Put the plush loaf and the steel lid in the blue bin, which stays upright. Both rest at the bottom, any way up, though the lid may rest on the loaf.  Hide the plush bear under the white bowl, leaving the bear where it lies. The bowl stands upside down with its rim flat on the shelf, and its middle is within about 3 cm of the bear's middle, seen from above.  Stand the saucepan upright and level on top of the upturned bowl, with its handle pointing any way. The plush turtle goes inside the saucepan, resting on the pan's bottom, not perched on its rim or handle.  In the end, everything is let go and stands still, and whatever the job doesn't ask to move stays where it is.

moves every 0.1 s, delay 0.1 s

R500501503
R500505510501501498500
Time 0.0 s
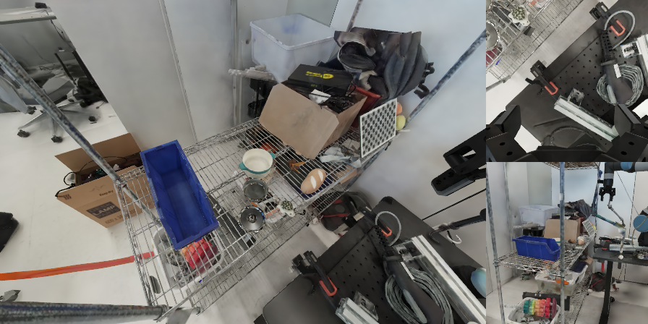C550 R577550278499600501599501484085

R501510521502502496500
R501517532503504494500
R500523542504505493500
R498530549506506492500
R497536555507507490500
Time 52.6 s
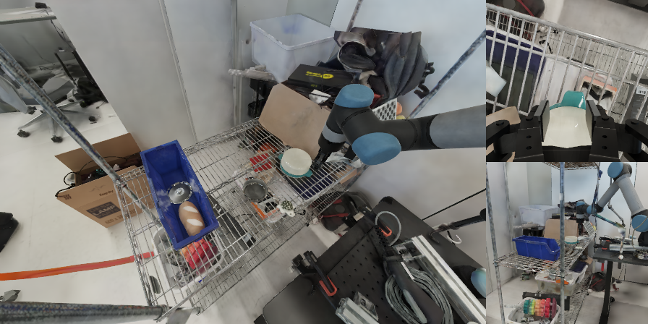C550 R577628356509599511439514422035

R363516443500457500500
R406512457499470500500
R412513449499471500500
R420513446499472500500
R419514441500471500500
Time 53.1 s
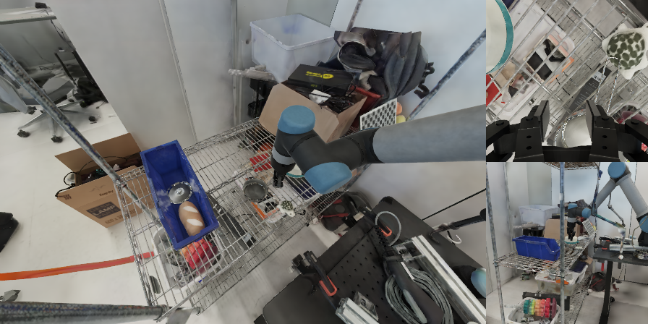C550 R535632339503599514480514403035

R464508471500487500500
R492504492
R501504499
R501504499
R501504499
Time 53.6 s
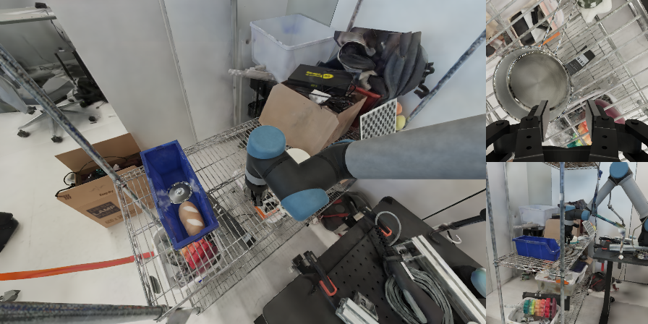C550 R514634325499599515504515401035

R501503499
R501502499
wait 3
R502506501
R504510502
R506514502
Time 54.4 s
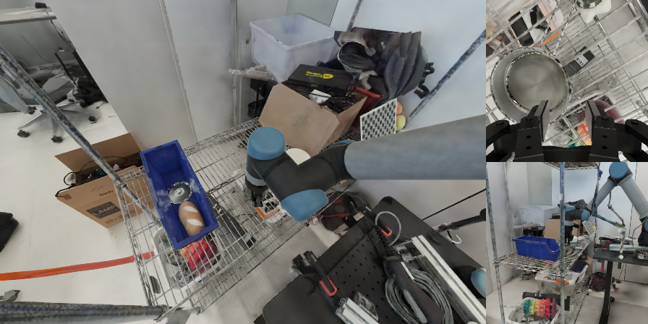C550 R514636325499599514504514401035

R507513502
R505514502
R503514502
R501514501
R501513502
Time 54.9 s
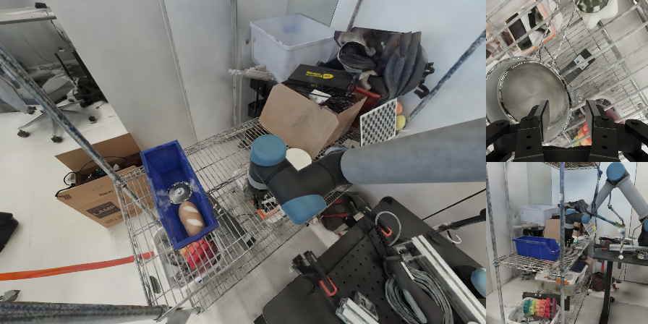C550 R516641326500599514504514401035

R501511502
R500509502
R500505502
R500503502
hold
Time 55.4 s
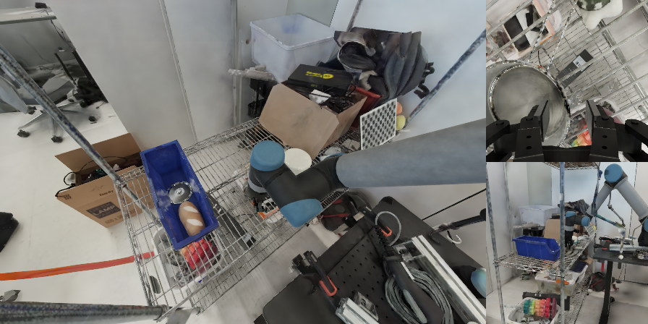C550 R517646326500599514504514401035

hold
hold
hold
R499500501500500500466
R499500501500500500466
R500500500500500500469
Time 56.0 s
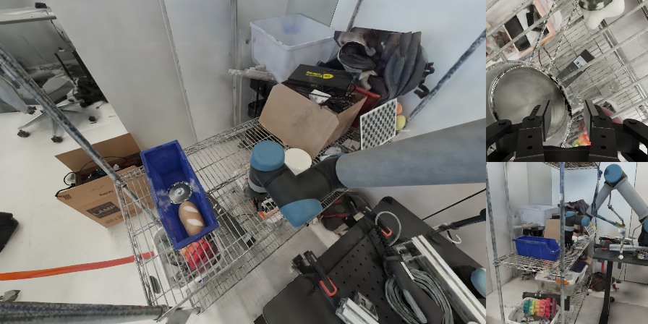C550 R517647326500599514504514401032

R500500500500500500484
hold
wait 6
R500495499
R500490499
R500485500500504500496
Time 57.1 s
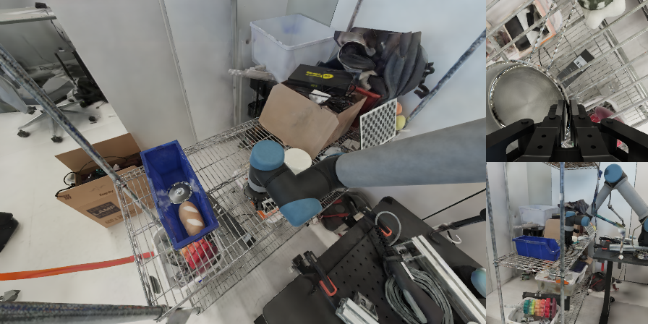C550 R517646326500599514504514401004

R500484500500508500496
R499483501501514500496
R498482501501517501496
R498481502501519501496
R498480502501519501496
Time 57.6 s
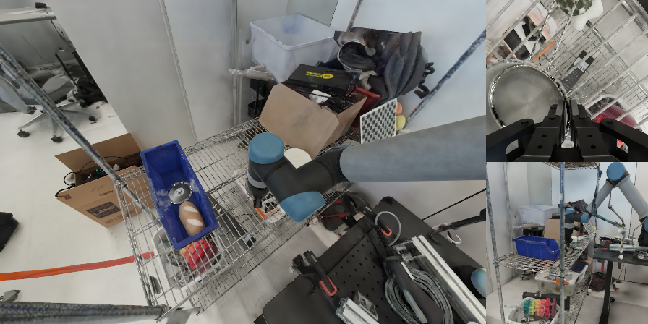C550 R517640326502599513486513402004

R498480502501519500496
R498480502501519500496
R498480502501519500496
R498480502501519500496
R497486502502512500496
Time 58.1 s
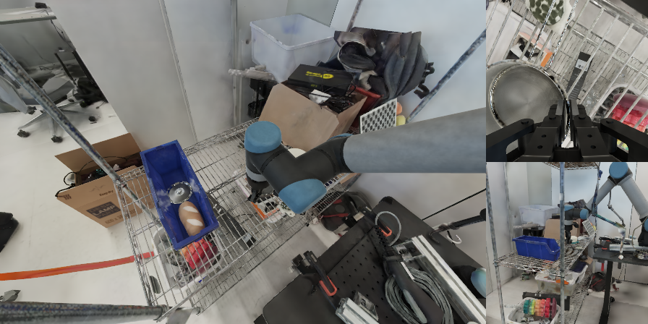C550 R517634326506599511460513409004

R497491502502505501496
R497495502
R498496501
R499496501
R499496501
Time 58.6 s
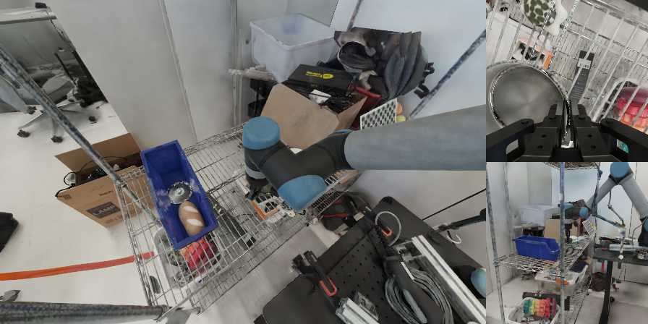C550 R517631326507599512451514414004

R499497501
hold
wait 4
R518497525500505500496
R565489579500517500496
R614483622499528500496
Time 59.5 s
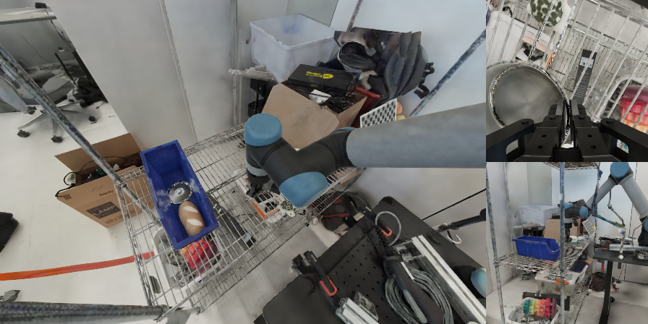C550 R518630328507599512450514415004

R590488589499522500496
R567494556499515500496
R527500519500506500496
R521500515500504500496
R501503499
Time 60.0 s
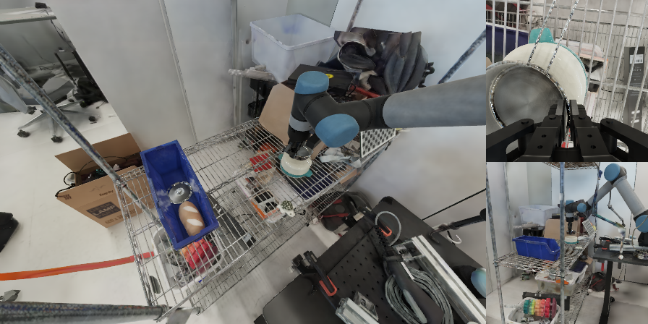C550 R553624363510599510427514433004

R501502500
R501502500
R501502500
R501502500
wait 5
R500505501
R500509501
R500512501
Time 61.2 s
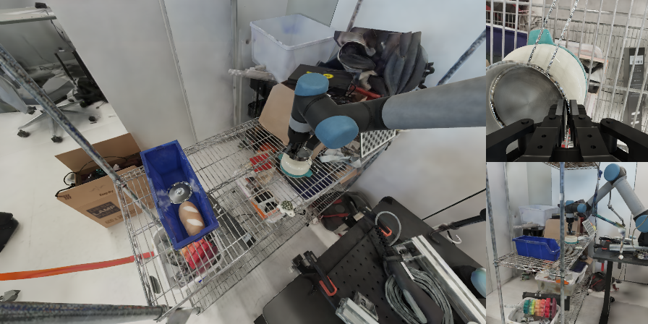C550 R553625363510599509427514433004

R500512500
R500511499
R500509499
R500506499
R500505499
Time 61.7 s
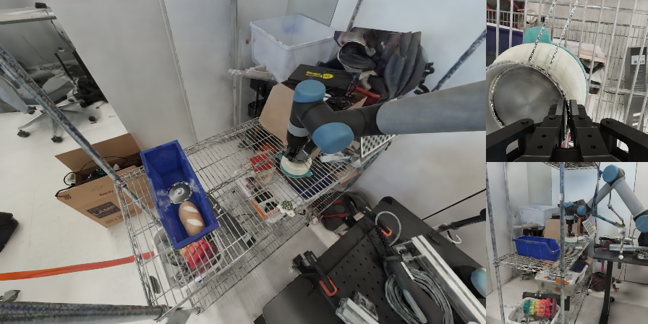C550 R553630364510599510427514433004

R500503499
R500502498
R500501498500500500520
R500501499500500500520
R500500500500500500519
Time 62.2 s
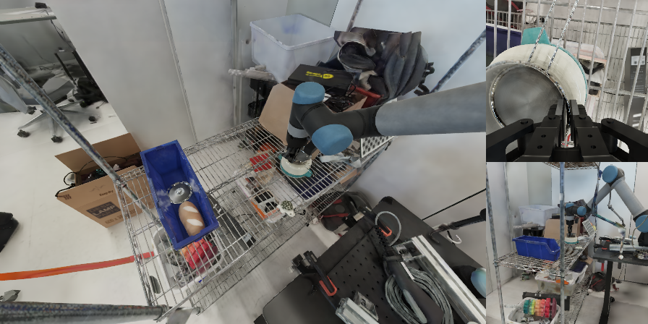C550 R553631364510599509427514433011

R500500499500500500506
hold
hold
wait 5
R499493500
R499488499
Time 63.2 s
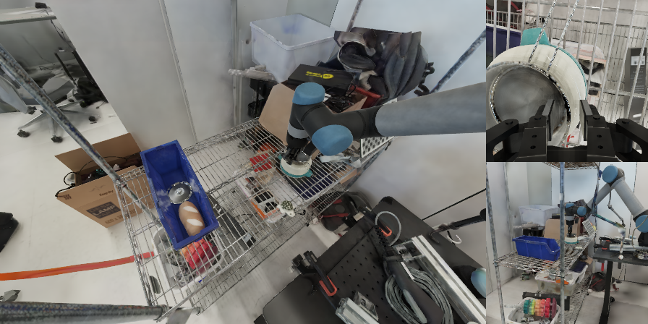C550 R553631363510599509427514433024

R498483499
R498483499
R497483500500500500514
R498483500500500500514
R498483501500500500532
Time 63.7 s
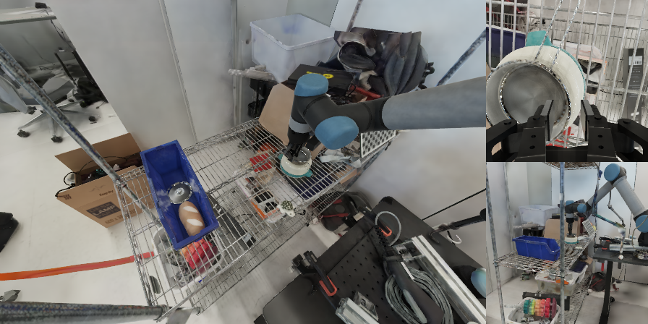C550 R553626363510599509427514433026

R499482501500500500521
R498482501501500500538
R498482501501500500525
R499488501501500500520
R499494501500500500508
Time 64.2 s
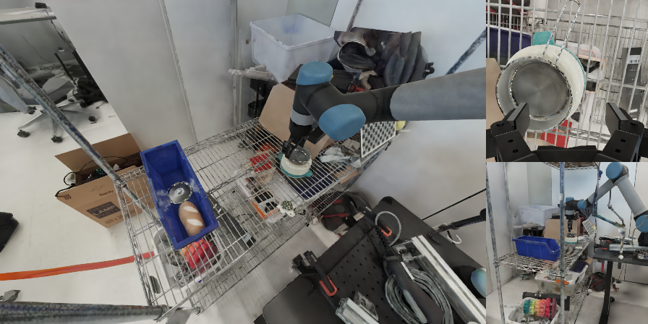C550 R552618363510599509427514433074

R499498501
hold
hold
hold
R497505492500501501500
R491518470499505503500
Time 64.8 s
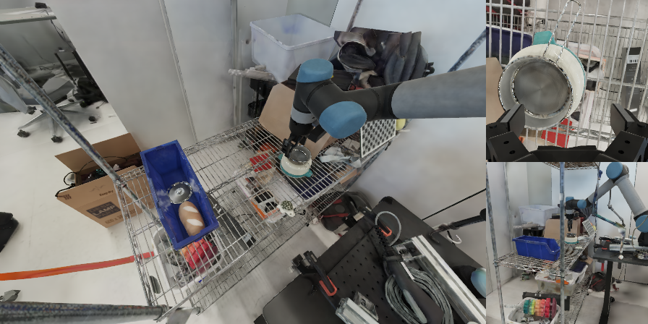C550 R552617363510599509427514433078

R484535441497511505500
R480545417495515507500
R482545408494517507500
R487536415495515506500
R493523440497510504500
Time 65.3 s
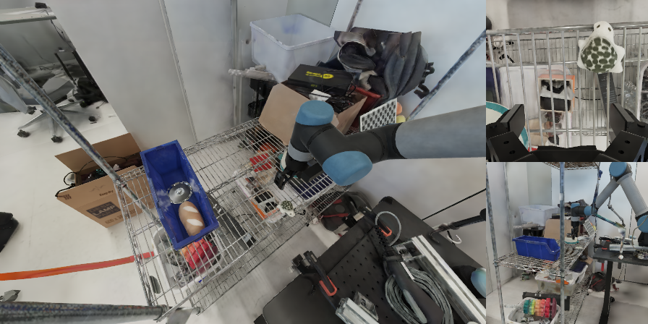C550 R546633333503600502415503448078

R497510471499504502500
R499503492
hold
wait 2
R500506499
R500511499500499500500
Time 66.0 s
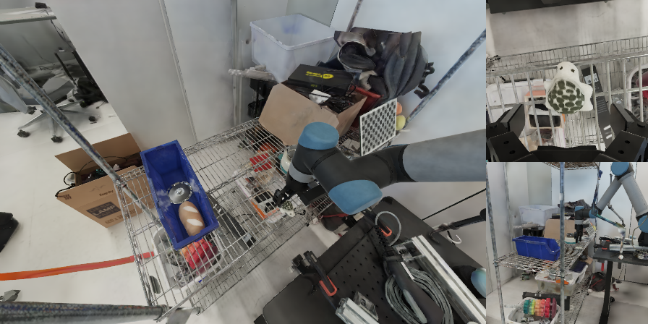C550 R544637322500600500412500453078

R500516499499498500500
R500516499
R500517499
R500516500500499500500
R500517499
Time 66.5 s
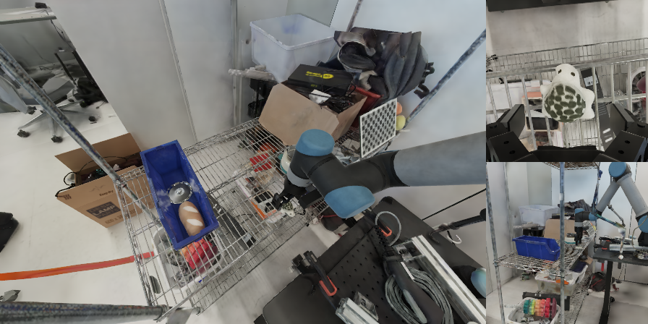C550 R544642322500600500412500452078

R500517499
R501515499
R501513499
R501508499
R501507499
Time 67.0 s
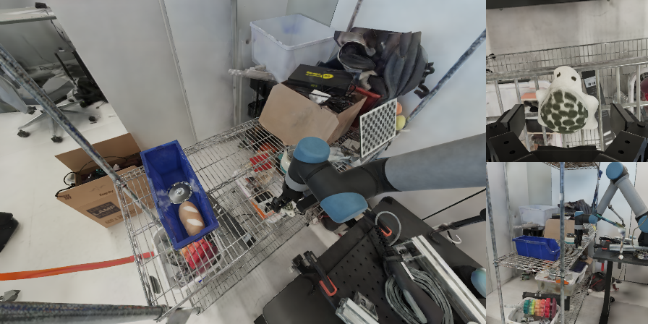C550 R544648322500600500413500451078

R501504499
R501504499
R501502499500500500460
R501502499500500500460
R501502499500500500460
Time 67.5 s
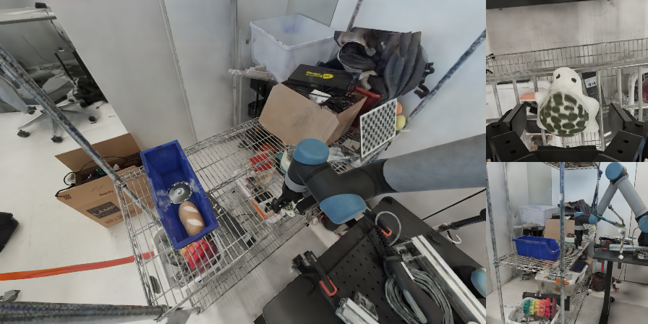C550 R544649322500600500413500451067

R500501500499500500460
R500501500499500500460
R500500500500500500460
R501501500500500500460
hold
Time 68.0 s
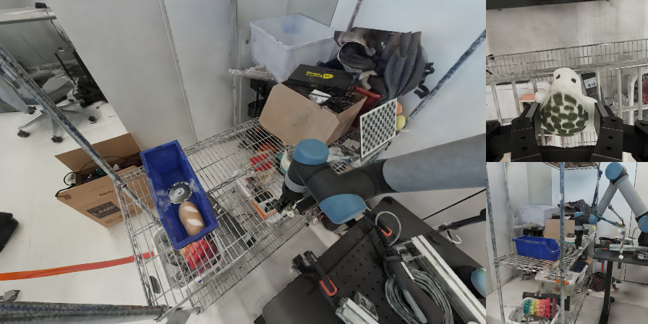C550 R544650321500600500413500451045

hold
hold
hold
R501495500
R501490500
R501485500
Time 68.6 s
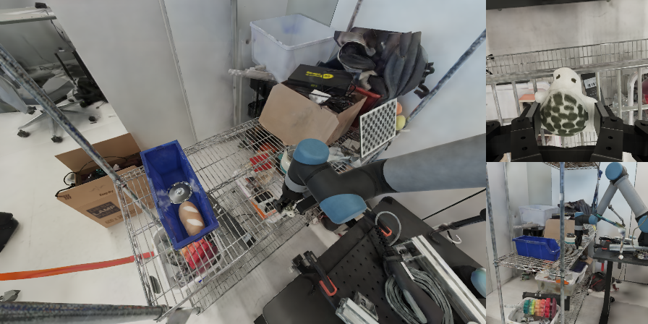C550 R544649321500600500413499451045

R500483501
R500481501
R500481502
R500480502
R500486502
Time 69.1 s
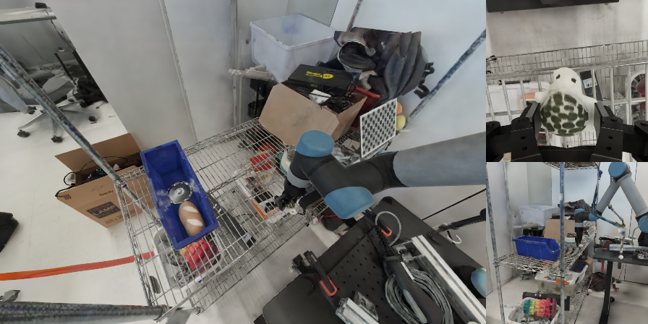C550 R544643321500600499413499451045

R500485502
R500484503
R500480503
R499480503
R499479503
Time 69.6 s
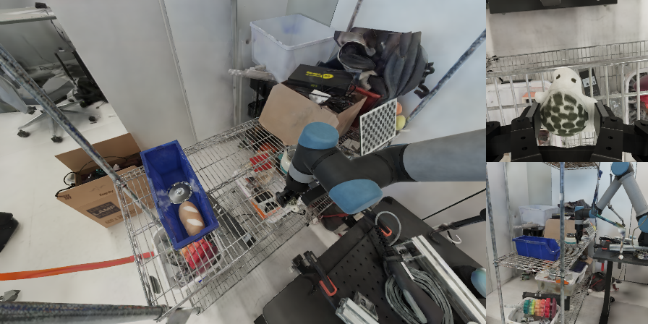C550 R544637321500600499413499451045

R499479503
R500480503
R500480502
R499479503
R499479503
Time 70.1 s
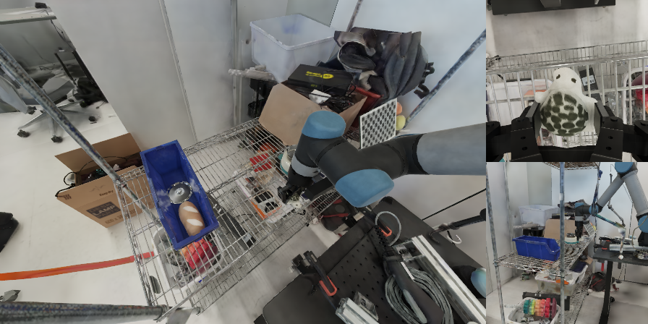C550 R544629321500600499413499451045

R499479503
R499479502
R499479503
R499480503
R499486502
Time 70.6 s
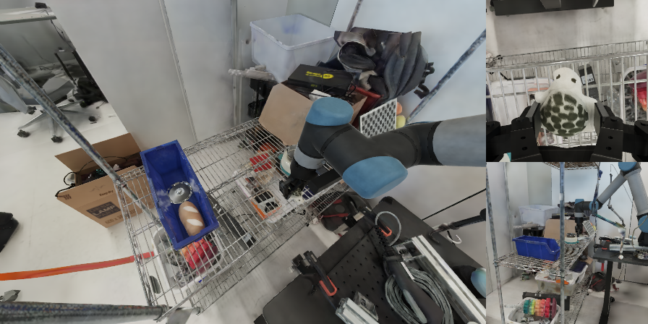C550 R544622321500600499413499451045

R499491502
R499495502
R499496502
R499496502
R499496502
R500497501
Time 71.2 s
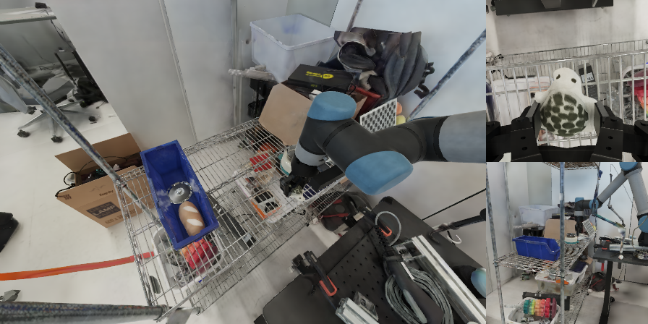C550 R544619321500600499413499451045

hold
hold
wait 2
R502500512500504500490
R507501543500514500490
R517504581500527500490
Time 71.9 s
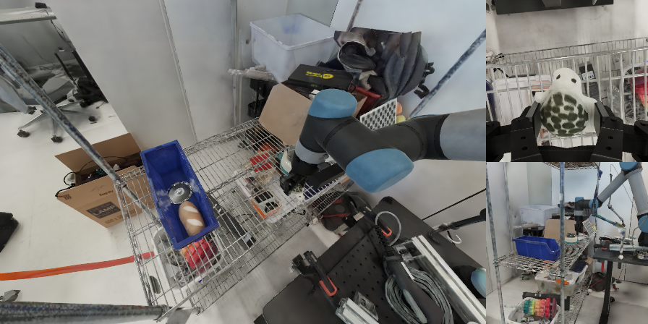C550 R544619324500600500411500454045

R530509608500536500490
R541513613500539500490
R543516597499535500490
R533513564499524500490
R517509528499511499490
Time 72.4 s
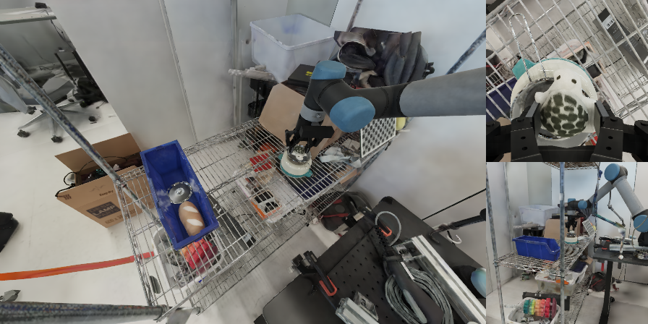C550 R557621365500600501400500501045

R505505506
R501504500
R501504500
R501504499
R500503499
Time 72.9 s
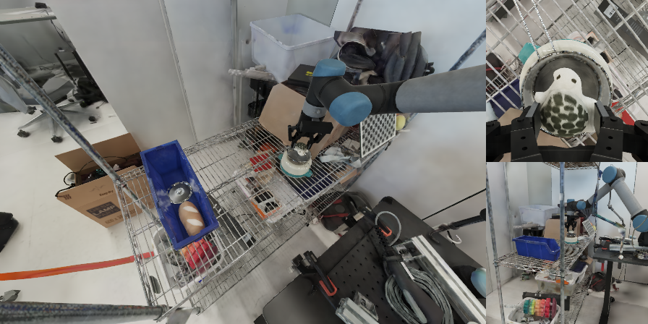C550 R561623373500600500401500510045

R500502500
hold
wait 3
R500505499
R501510499
R501513498
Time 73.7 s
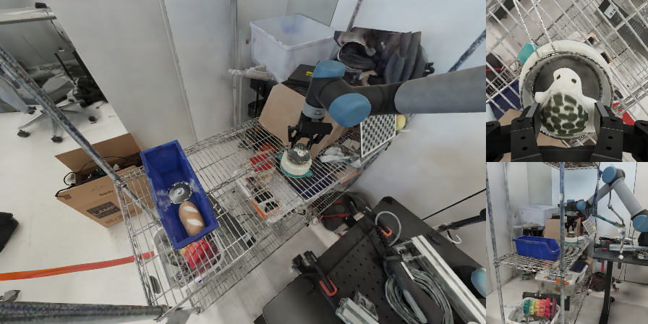C550 R561624372500600500401500510045

R500514499
R500512499
R500510499
R500506499
R500505498
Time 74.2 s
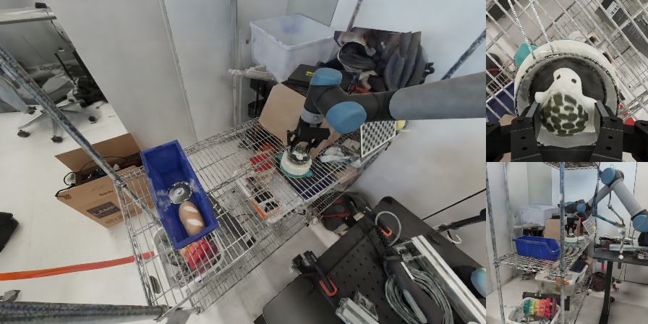C550 R561629372500600500401500510045

R500503499500500500514
R500502499500500500513
R500501499500500500513
R500501499500500500506
hold
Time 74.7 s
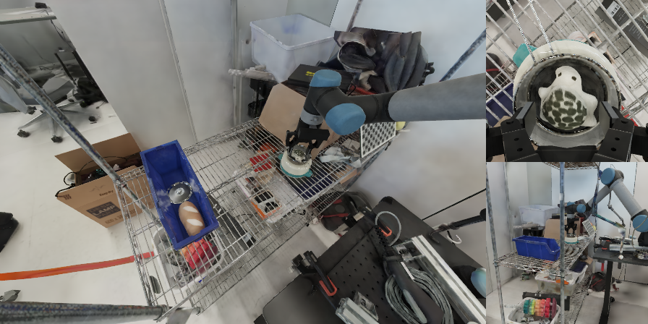C550 R561630372500600500401500510058

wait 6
R500495500
R500490500
R500485500
R500483501
R500481502
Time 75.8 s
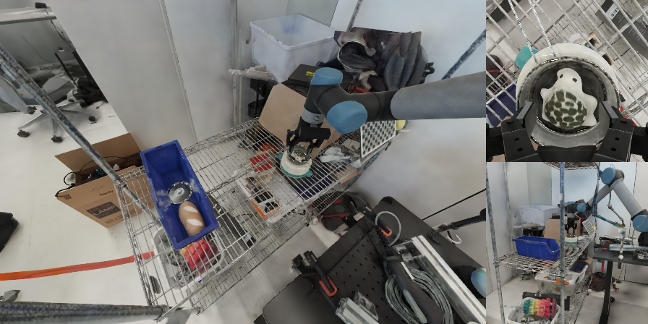C550 R561628372501600499401501510058

R499481503
R499480503501500501511
R500480503501500501511
R500480502501500500518
R500480503501500500508
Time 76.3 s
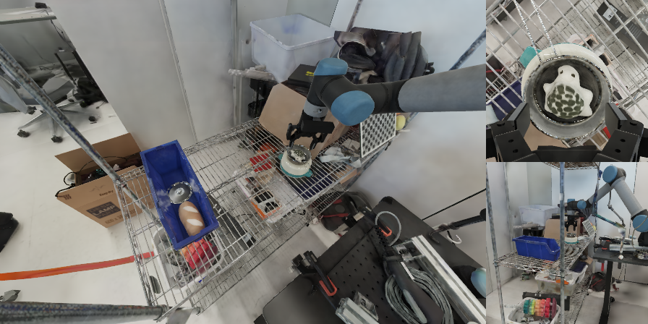C550 R561621371500600499401500510070

R500480503501500500515
R500480503501500500508
R500486502501500500507
R500490503
R500494502
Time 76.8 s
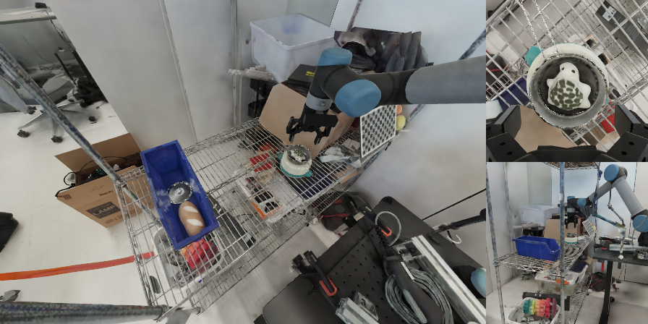C550 R561616371500600499401500510085

R500494502
R500495502
R500495502
R500497501
R500498501
hold
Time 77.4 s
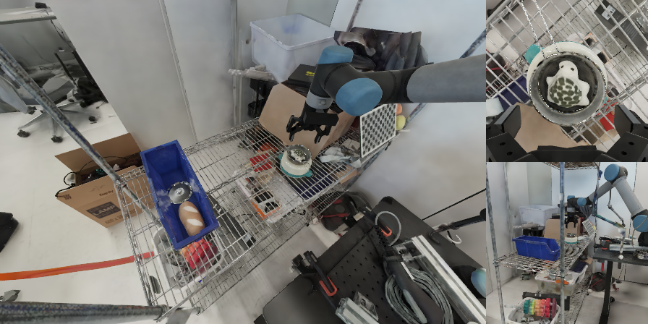C550 R561615372500600500401500510085

hold
hold
hold
hold
hold
